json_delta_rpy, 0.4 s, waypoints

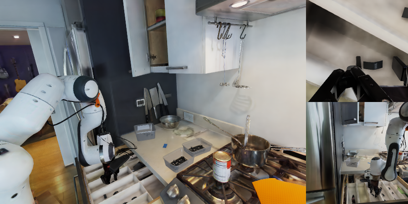R 439 179 -139, 0 -1 -100, -99 -15 0, 54. Camera 6 -579 580, 75 62 -25, 62 -78 -9

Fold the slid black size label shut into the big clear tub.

{"arm": {"position": {"x": 1.0, "y": 4.1, "z": -0.5}, "rotation": {"roll": 0.7, "pitch": 0.2, "yaw": 1.9}}}
